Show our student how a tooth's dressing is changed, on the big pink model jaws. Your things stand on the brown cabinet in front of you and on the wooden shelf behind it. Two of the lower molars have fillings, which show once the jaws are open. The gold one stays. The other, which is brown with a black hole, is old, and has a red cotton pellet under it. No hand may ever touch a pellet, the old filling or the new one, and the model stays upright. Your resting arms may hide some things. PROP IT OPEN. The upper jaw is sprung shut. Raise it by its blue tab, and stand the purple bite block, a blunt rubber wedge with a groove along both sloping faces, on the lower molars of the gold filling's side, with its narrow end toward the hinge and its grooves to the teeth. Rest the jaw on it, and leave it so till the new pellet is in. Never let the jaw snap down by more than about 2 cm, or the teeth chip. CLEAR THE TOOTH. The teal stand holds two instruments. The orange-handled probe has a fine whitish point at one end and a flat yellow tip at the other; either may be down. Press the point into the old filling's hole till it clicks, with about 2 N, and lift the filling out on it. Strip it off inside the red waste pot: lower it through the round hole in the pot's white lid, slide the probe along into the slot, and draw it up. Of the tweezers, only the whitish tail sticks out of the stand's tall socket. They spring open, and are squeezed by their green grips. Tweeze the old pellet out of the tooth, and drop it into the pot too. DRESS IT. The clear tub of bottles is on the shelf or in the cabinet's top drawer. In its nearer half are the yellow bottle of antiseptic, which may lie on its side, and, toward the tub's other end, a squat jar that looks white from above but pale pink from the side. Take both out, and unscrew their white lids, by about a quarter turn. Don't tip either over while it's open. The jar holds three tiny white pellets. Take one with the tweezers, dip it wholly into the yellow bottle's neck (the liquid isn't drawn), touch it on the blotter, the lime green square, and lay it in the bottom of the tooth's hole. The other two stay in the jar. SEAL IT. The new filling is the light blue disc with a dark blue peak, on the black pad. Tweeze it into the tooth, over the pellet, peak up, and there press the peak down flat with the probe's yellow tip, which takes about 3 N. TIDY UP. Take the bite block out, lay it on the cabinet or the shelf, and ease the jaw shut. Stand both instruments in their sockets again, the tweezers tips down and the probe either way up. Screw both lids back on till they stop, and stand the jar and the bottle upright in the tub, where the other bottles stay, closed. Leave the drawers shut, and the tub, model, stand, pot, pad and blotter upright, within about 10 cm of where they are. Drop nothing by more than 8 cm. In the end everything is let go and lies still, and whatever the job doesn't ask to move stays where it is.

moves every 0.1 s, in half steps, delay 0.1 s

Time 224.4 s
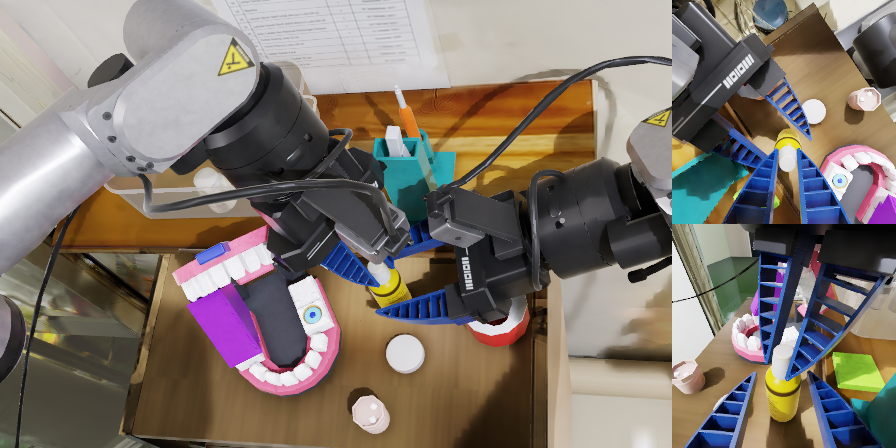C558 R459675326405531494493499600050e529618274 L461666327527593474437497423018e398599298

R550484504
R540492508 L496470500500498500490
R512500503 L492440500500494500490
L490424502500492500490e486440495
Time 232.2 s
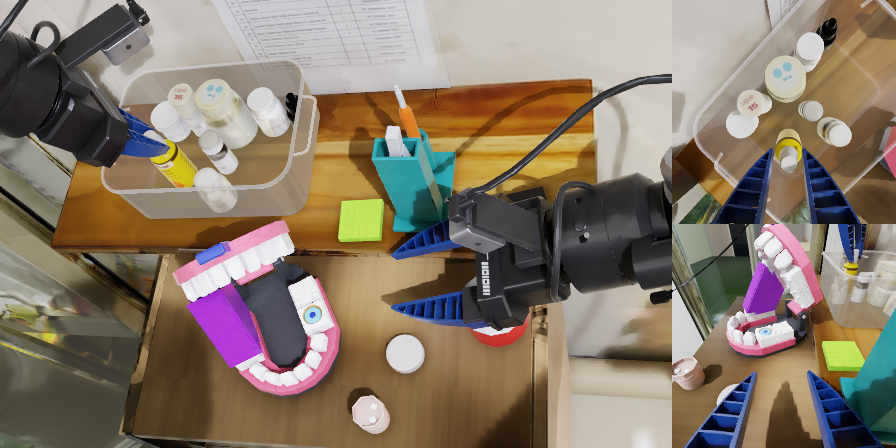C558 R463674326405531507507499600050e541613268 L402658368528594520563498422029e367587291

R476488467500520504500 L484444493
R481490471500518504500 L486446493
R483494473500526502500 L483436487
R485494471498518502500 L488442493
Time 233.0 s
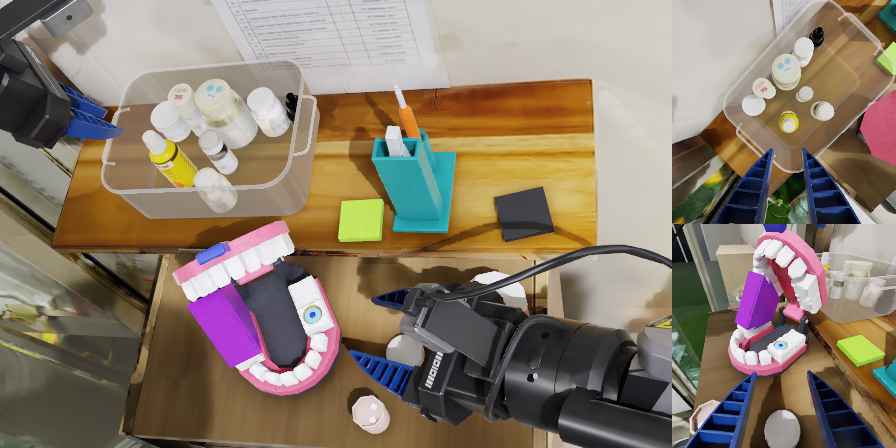C558 R456672314414530542543497590050e560615246 L397643364528594521563498422030e364580288

R491492448498534504500 L500494500
R493494446498534506500 L500496500
R501500446498534506500
R505506446498534506500
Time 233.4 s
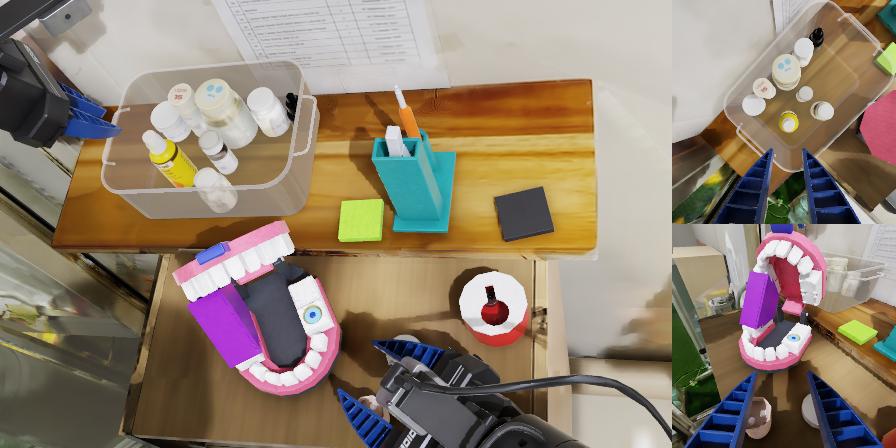C558 R455672304427530562564497577050e560633224 L397643364528594521563498422030e364580288

R504508464498522504500
R507512472496512504500e485514449
R515514479500510500500e492502458
R511518475498506500500
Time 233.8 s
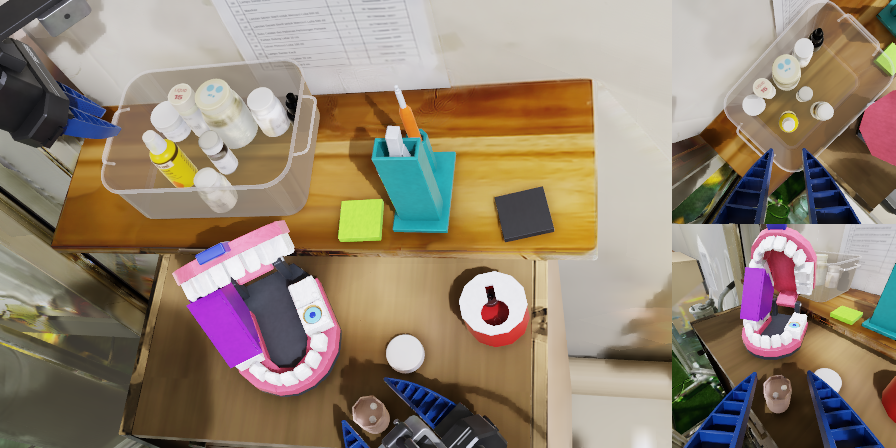C558 R457674297436529572574498567050e555642206 L397643364528594521563498422030e364580288

R509514480498506502500
R509508486
R507508488500504502500
R506506492500504500500
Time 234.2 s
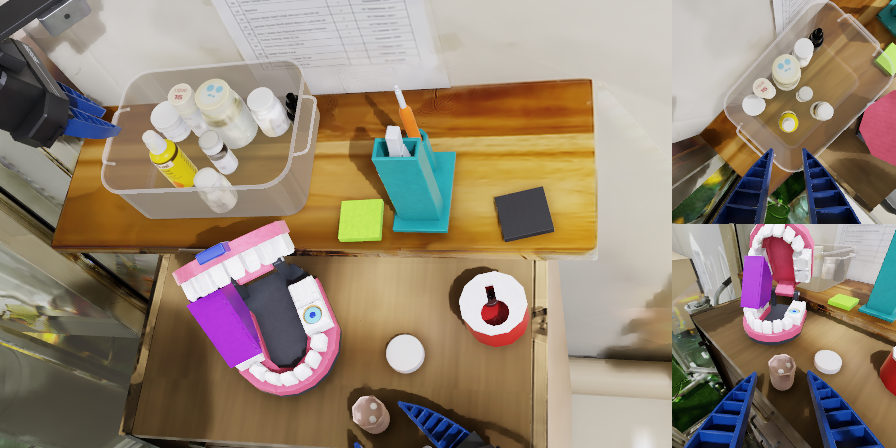C558 R459677293439529574577499564050e553642198 L397643364528594521563498422030e364580288

R508508492500506500500
R508506492
R506506492
R504504498
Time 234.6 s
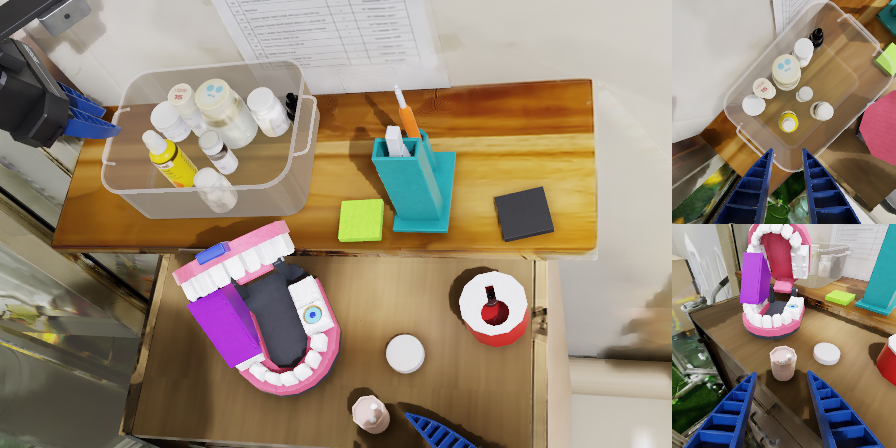C558 R460678291441529575578499562050e551643194 L397643364528594521563498422030e364580288

hold
hold
hold
L525496487500500500521
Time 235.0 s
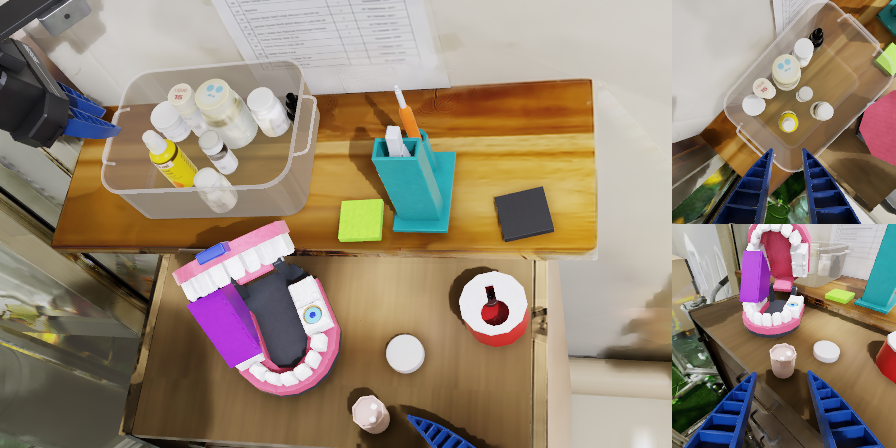C558 R460678290441529575578499562050e551643193 L397643364528594521563498422030e364579288

L553494471500500500521
L564494465500504500511
L537500476
L537500478
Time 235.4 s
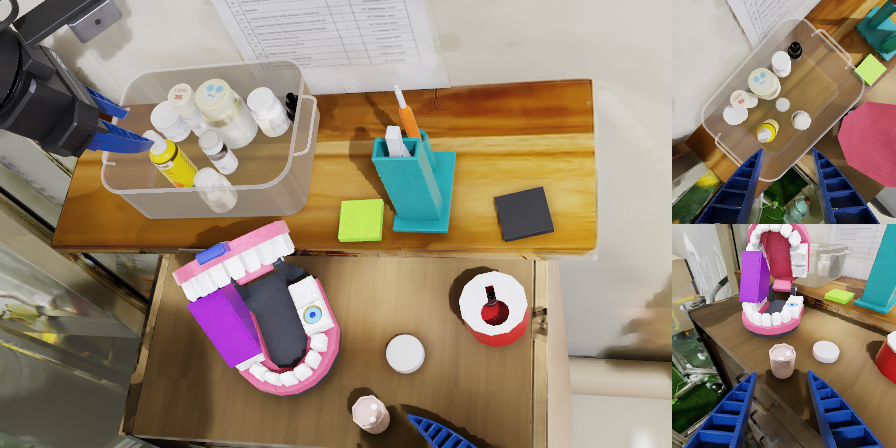C558 R460679291441529575578499562050e551643193 L407641359529593521563498422050e363577286

L549498470
L562496463502504500500
L537498478
L535500476
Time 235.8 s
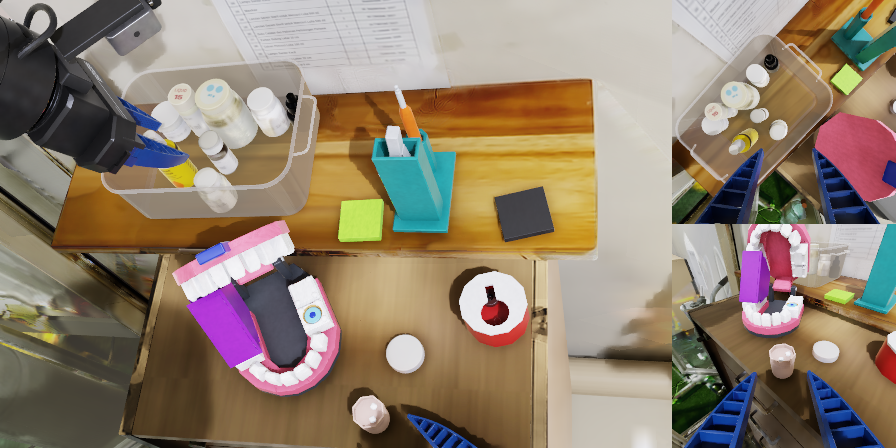C558 R460679291441529575578499562050e551643193 L417641353529593521562498422050e363574285

L549504470e502504502
L562502461500504500500e504504506
L543504474
L539506474
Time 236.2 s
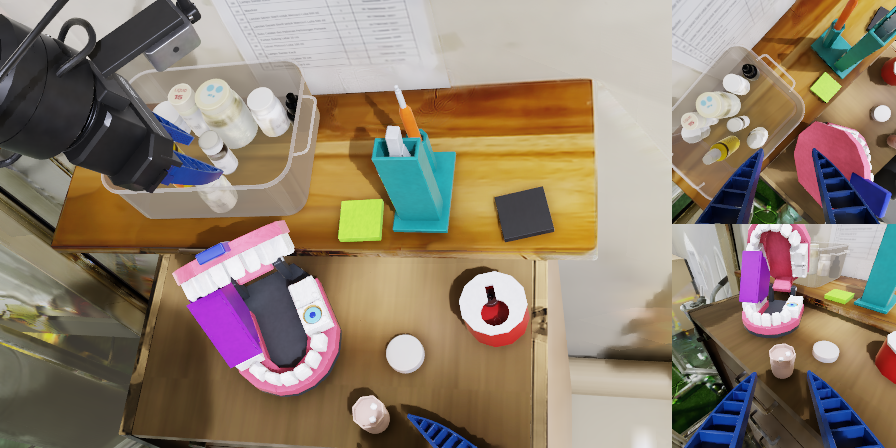C558 R460679291441529575578499562050e551643193 L426641348529593521562498421050e364574285

L550510465502502498500
L562512457
L535510472
L535512472e506512510
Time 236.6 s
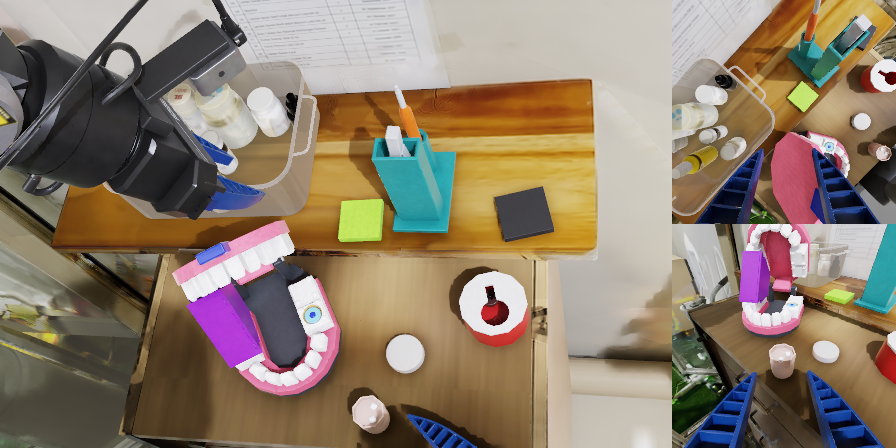C558 R460679291441529575578499562050e551643193 L436642341531593522561498421050e366573286

L544518466502502500500e509514512
L560522453500506498500
L535514470
L533516470500504500500
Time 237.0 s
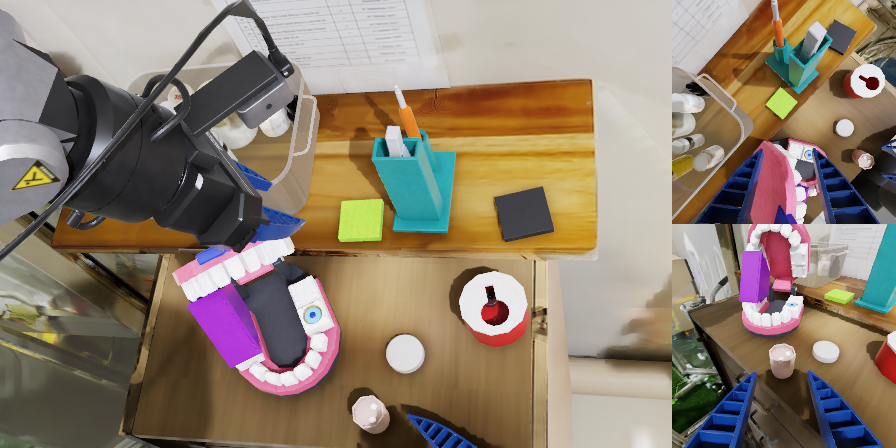C558 R460679291441529575578499562050e551643193 L445645334532592522560498420050e368574287

L542524464502504500500
L552530451502506500500
L530520468e513514511
L528524469e513518513
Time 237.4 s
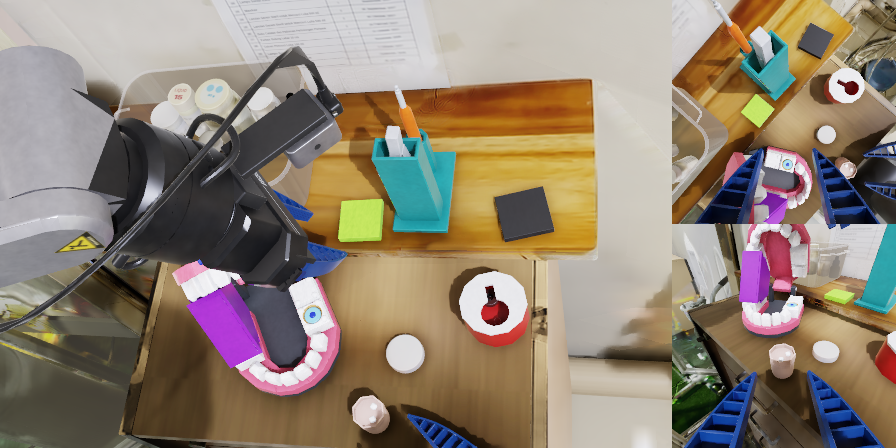C558 R460679291441529575578499562050e551643193 L453649327533592523559499419050e372574288

L538534460500504498500
L546540450500508498500
L525528471
L513540471
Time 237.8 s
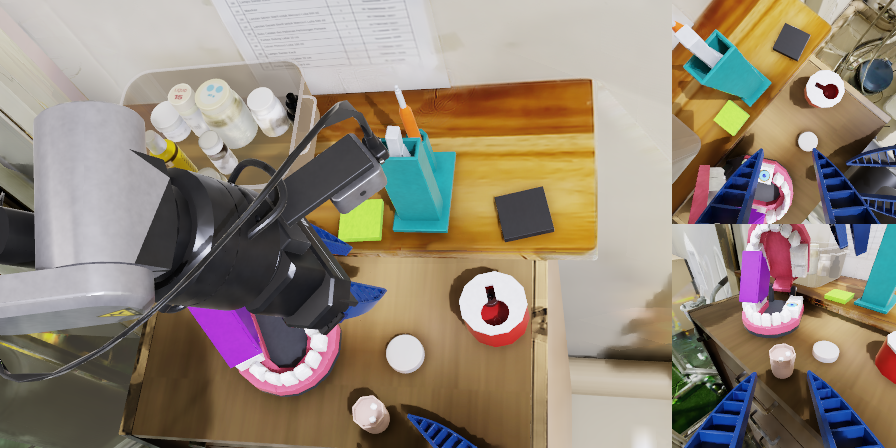C558 R460679291441529575578499562050e551643193 L461654320535591523557499418050e375577291

L510554465502502500500
L508564458500506500500
L505542474e502524510
L495536482500502500500
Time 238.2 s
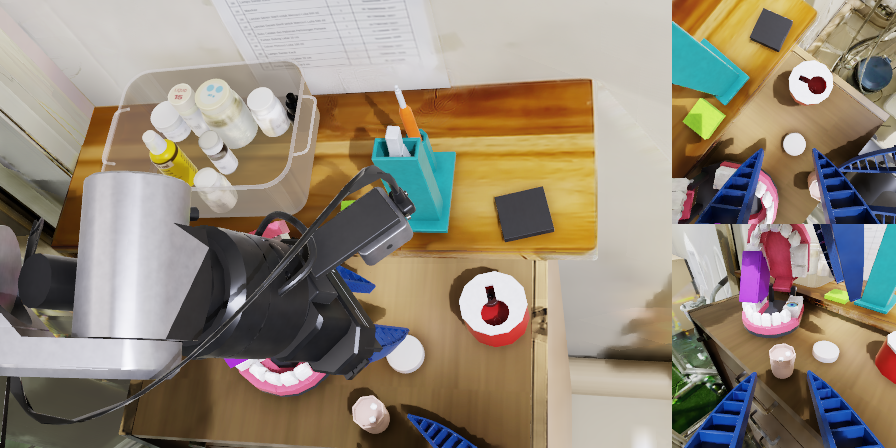C558 R460679291441529575578499562050e551643193 L463663314536591523555499417050e377579292

L491534484
L487536485
L488532491500502500500
L490526493
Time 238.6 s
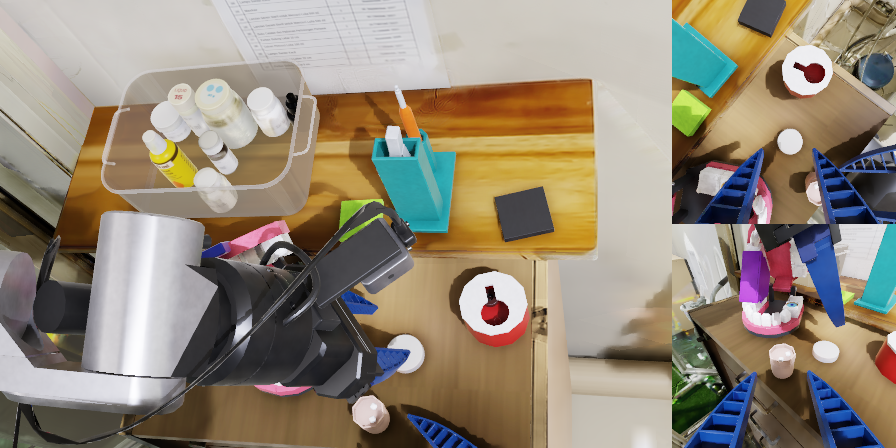C558 R460679291441529575578499562050e551643193 L462669312537590524554500416050e376583293

L490522493
L494518494
L494518494
L494518492
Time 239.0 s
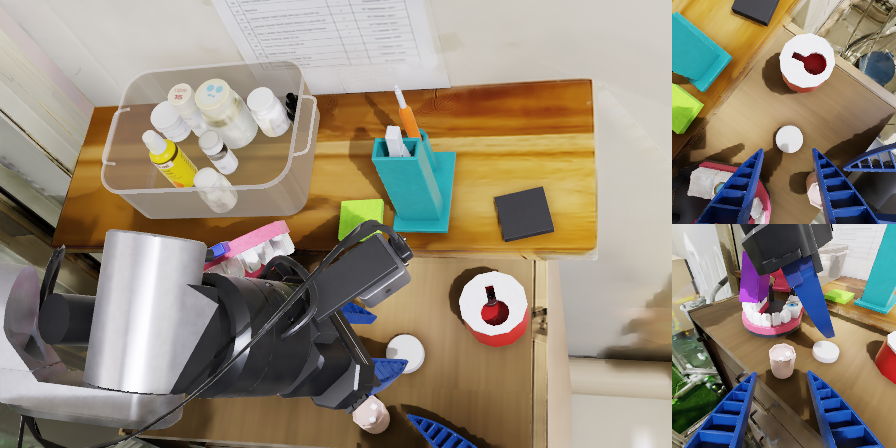C558 R460679291441529575578499562050e551643193 L461672311537590524554500416050e375585293

L494518492e492522504
L496514494e492522502
L500508496
L500502498
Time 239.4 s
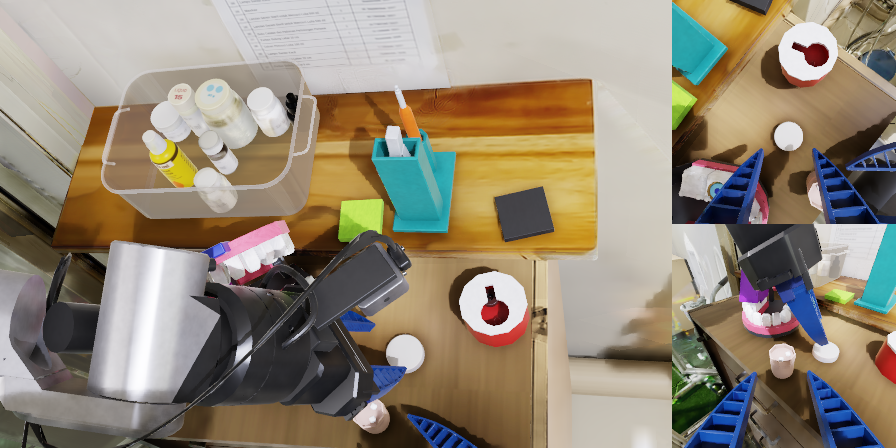C558 R460679291441529575578499562050e551643193 L460675310537590523554500416050e374587294

hold
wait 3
R491508512 L504516502
R483516523 L510528505
R481516523 L508530506
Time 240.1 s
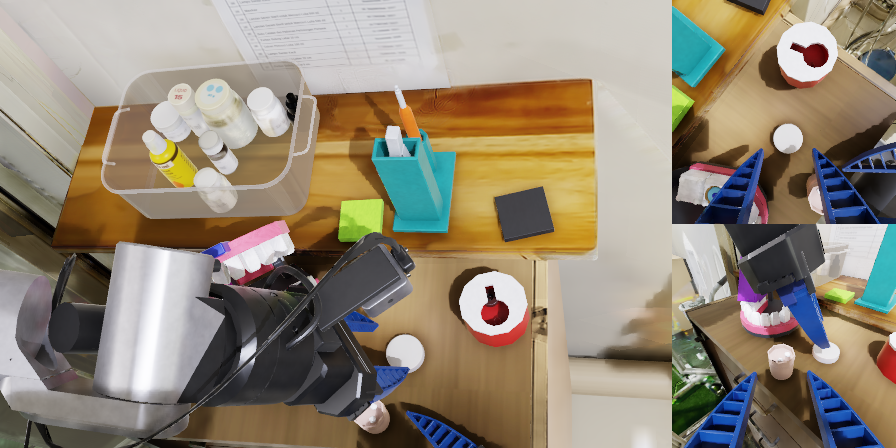C558 R460680292441529576579499562050e550644194 L461676310537590523553500416050e375589294

R489508513 L504518502
R490506508 L504514502
R489508511 L504516504e500524504
R489508513 L504518504e498528504
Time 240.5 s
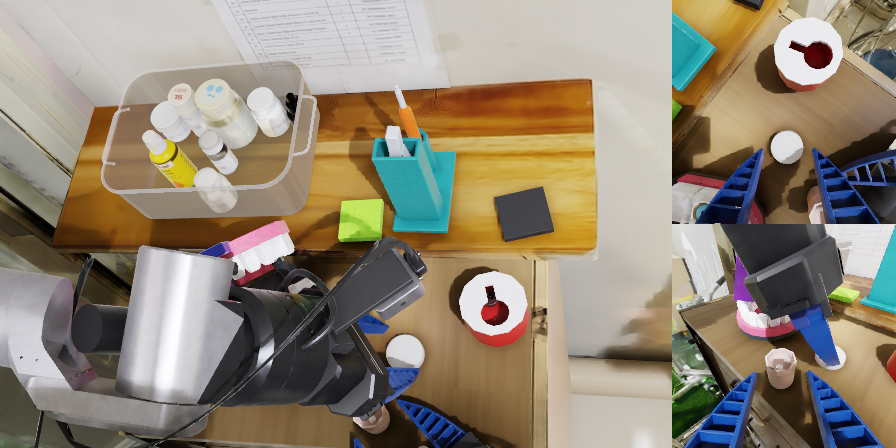C558 R457682295441529576579499562050e548647197 L462680311537590523554500416050e377591295

R491506510 L506514504
R490506508 L506512504
R490508508 L504512504
R490508508 L504512502
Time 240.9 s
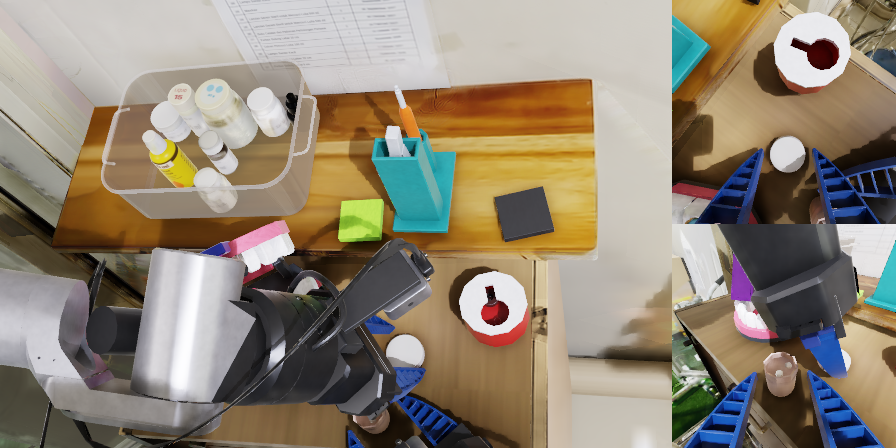C558 R456683297441528576579499562050e547649200 L463683312537590523554500416050e377595296

R494504504 L500508502
hold
hold
hold
R498500500498502500460 L498502500500502500460
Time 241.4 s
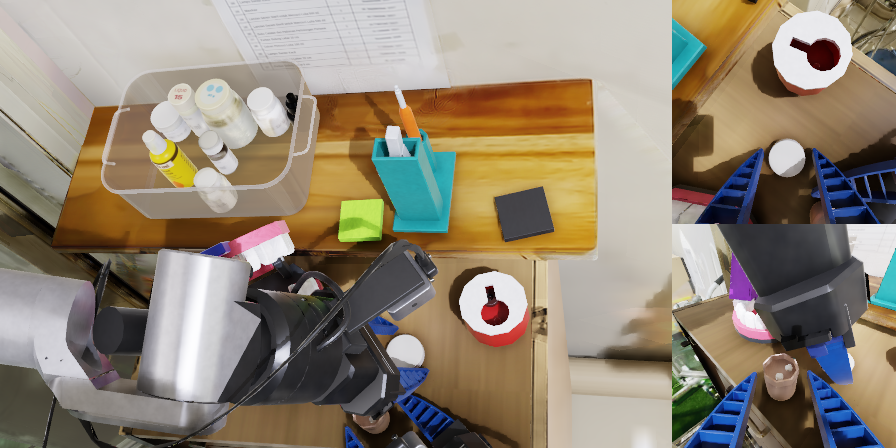C558 R455684298441528576579499562050e546650201 L464684312537590523554500416050e378596296

R498500500500502500460 L500502500500502500460
R496496500500500502465 L498500500500500500464
R500500500500500500473 L500500500500500500465
R502500500500500500473 L500500500500500500465
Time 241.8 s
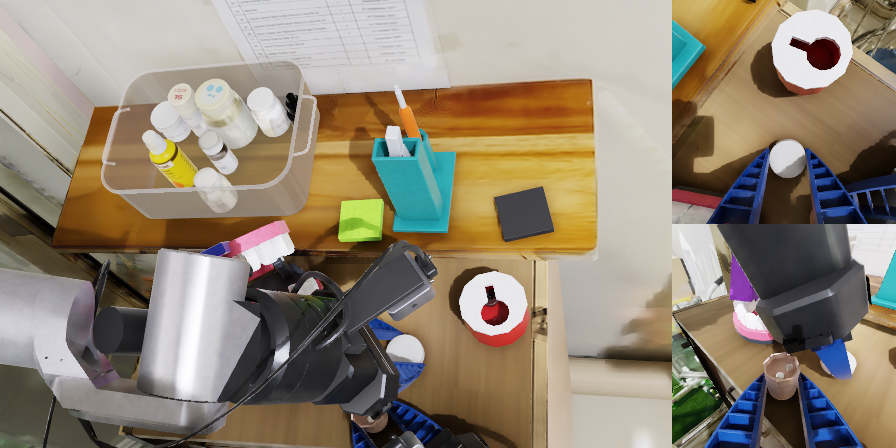C558 R454684298441528576579499561028e545651201 L464684312537590523553500415036e378596296

R502500500500500500473
L494472494500502500490
L487442489500506500490
L492438492502506498490
L481448483502510498490
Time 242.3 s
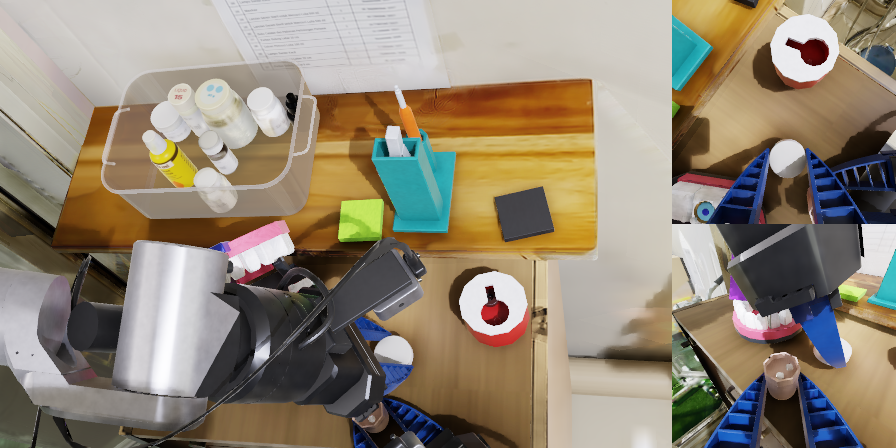C558 R455684298441529576579499562028e546651201 L462678310537590521551499414036e375592295

L466454470502516500490
L469458474502514500490
L475484471502516500490
L478504469502518498490e465512488
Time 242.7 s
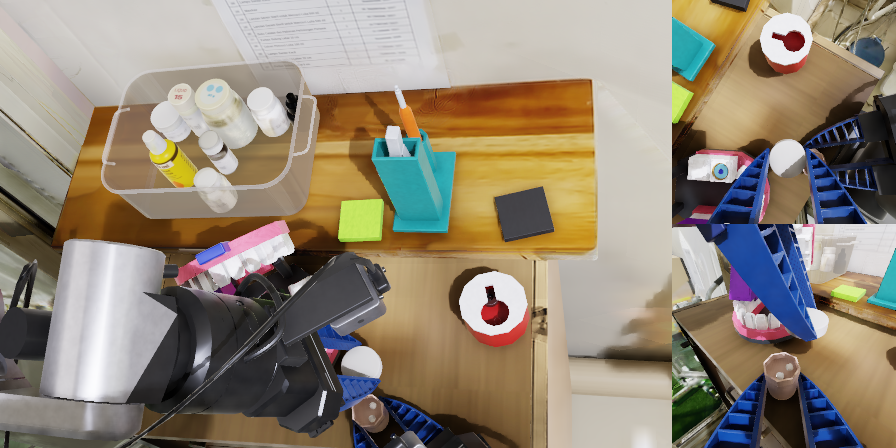C558 R455684298441529576579499561028e546651201 L456670305539590518542500409036e367587291

L478512469500516500490e469516490
L483508475500512500490
L491502486500508500490
L506504492500506498490
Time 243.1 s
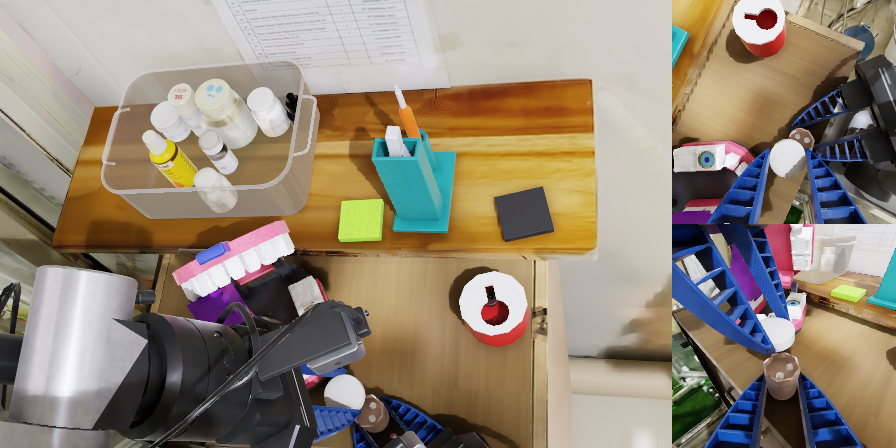C558 R455684298441529576579499561028e546651201 L451672299541590514533500406036e362588289

L514506493500506498490
L514508493500506500490
L512506493500506500490
L512506493500506500490
